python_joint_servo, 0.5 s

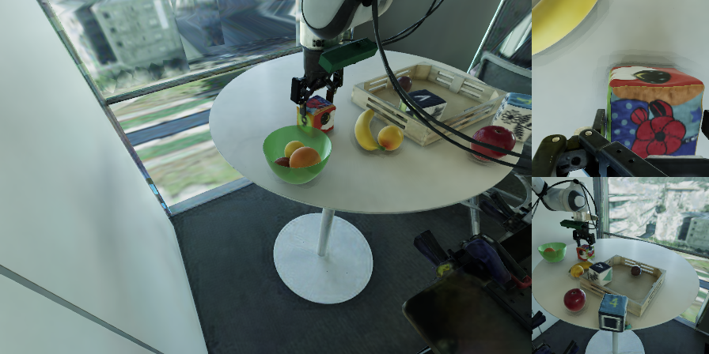R joints 13 34 3 -96 -1 130 10, 652 178 67, -1 0 -100, -10 99 0, 88. Camera 143 538 444, 66 -25 -71, -43 -90 -8
arm.servo_j([0.228, 0.592, 0.045, -1.680, -0.024, 2.262, 0.175])
arm.gripper.move(0.088)

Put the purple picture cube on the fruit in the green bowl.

arm.servo_j([0.233, 0.620, 0.039, -1.676, -0.028, 2.297, 0.187])
arm.gripper.move(0.048)
